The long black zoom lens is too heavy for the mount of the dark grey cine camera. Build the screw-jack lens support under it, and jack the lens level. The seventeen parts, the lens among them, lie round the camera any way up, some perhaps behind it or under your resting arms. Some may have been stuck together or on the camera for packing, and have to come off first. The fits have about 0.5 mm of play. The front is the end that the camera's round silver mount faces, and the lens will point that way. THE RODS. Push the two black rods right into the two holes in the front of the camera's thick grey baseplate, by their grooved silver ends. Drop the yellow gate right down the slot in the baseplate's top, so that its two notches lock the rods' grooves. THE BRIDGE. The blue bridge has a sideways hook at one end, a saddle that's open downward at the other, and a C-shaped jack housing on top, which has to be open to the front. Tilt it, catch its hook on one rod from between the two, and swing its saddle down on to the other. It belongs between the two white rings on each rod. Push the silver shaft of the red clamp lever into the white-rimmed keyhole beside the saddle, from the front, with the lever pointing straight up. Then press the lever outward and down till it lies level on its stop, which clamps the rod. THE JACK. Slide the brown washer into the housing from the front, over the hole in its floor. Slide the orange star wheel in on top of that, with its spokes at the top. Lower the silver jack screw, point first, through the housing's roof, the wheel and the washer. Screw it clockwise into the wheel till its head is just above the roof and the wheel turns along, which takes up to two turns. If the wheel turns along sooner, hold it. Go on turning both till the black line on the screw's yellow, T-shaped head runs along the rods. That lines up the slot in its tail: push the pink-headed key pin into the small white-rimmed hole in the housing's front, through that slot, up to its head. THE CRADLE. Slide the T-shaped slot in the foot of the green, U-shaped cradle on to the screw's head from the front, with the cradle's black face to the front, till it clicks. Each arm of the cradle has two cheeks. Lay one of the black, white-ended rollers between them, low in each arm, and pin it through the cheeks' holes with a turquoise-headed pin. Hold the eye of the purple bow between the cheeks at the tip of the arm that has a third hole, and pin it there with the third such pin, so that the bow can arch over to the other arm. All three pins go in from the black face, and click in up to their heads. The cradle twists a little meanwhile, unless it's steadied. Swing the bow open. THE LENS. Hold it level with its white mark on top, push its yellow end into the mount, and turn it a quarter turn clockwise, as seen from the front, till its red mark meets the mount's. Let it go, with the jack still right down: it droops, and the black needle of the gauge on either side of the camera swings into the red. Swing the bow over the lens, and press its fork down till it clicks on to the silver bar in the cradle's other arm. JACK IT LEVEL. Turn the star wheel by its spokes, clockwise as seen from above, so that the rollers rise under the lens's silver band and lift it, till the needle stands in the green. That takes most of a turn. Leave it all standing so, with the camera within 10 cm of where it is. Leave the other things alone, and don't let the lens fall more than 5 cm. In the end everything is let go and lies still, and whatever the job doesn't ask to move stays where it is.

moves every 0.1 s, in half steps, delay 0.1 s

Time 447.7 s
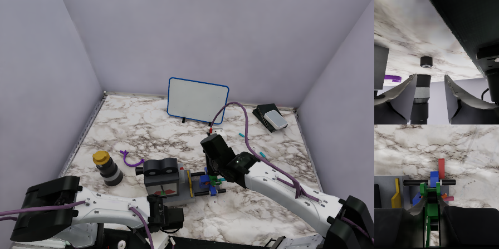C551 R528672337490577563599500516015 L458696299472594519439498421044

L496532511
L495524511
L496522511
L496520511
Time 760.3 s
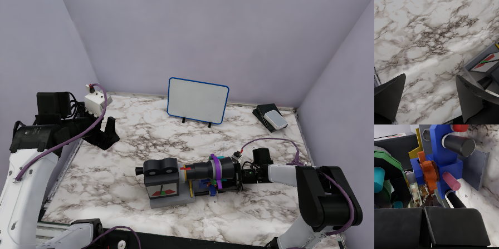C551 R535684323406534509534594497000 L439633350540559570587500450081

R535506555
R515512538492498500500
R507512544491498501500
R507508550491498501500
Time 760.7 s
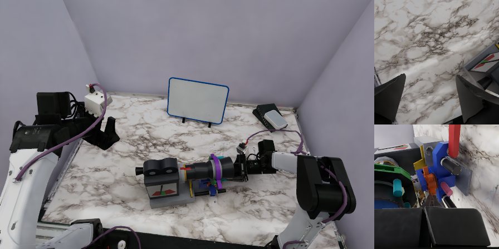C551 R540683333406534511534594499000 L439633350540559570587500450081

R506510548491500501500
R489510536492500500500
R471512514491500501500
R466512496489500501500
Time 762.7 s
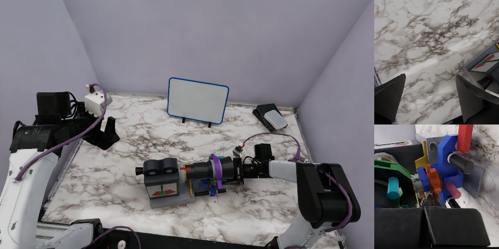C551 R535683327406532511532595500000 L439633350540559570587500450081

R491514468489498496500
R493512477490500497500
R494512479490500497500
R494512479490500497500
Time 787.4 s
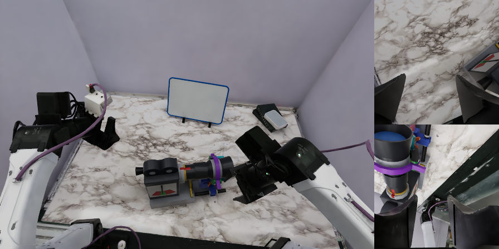C551 R538643304490598518540520411050 L439633350540559570587500450082

R499504502
hold
hold
hold
hold
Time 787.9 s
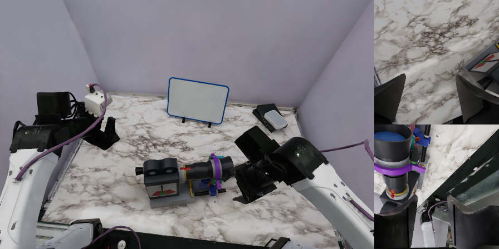C551 R538644304491598517540520411050 L439633350540559570587500450082

hold
hold
hold
hold
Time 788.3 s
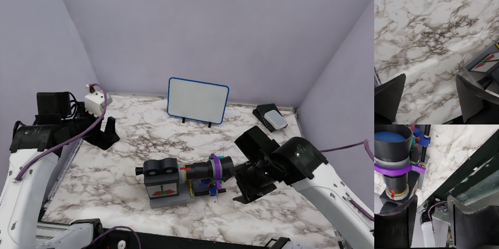C551 R538644304491598517540520411050 L439633350540559570587500450082

hold
hold
hold
hold
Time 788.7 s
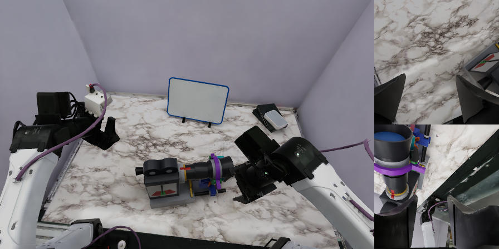C551 R538644304491598517540520411050 L439633350540559570587500450082

hold
hold
hold
hold
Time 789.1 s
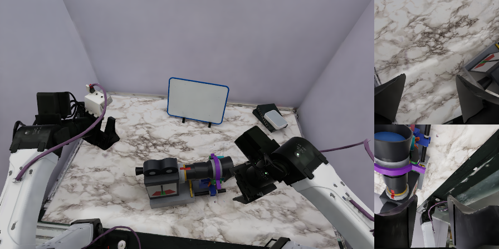C551 R538644304491598517540520411050 L439633350540559570587500450082

done
